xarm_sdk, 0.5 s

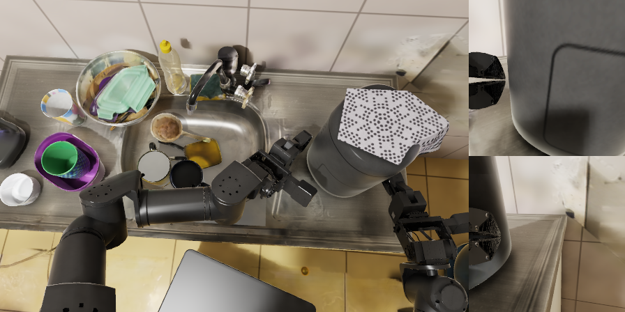R 586 -186 76, 78 42 -47, -41 -22 -89, 0. L 589 29 67, 80 -36 -48, -50 5 -86, 0. Camera 198 87 969, 27 12 -96, 40 -92 0
right.set_servo_cartesian([586.3, -185.7, 76.0, -117.7, -0.3, -61.7])
right.set_gripper_position(0)
left.set_servo_cartesian([589.0, 29.4, 67.5, -119.3, -8.3, -109.9])
left.set_gripper_position(0)

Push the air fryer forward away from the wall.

right.set_servo_cartesian([565.2, -228.2, 100.2, -118.1, 0.0, -61.8])
right.set_gripper_position(583)
left.set_servo_cartesian([560.3, 67.0, 94.6, -119.6, -8.6, -110.0])
left.set_gripper_position(603)
